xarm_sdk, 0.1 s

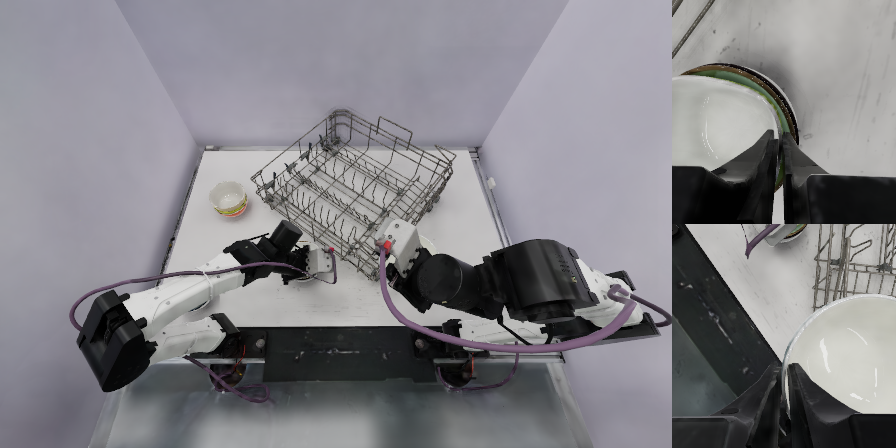R 65 -97 352, 46 57 -69, 82 -57 8, 4. L 178 94 99, 17 -56 -81, -99 -9 -14, 3. Camera -111 10 853, 51 0 -86, 0 -100 0
right.set_servo_cartesian([64.5, -96.6, 352.1, 173.7, -46.3, 59.8])
right.set_gripper_position(36)
left.set_servo_cartesian([178.4, 94.5, 98.8, -170.3, -34.8, -90.1])
left.set_gripper_position(26)

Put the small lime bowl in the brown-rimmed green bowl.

right.set_servo_cartesian([55.4, -90.4, 345.8, 174.3, -46.3, 61.0])
right.set_gripper_position(0)
left.set_servo_cartesian([178.4, 94.4, 98.8, -170.3, -34.8, -90.1])
left.set_gripper_position(153)
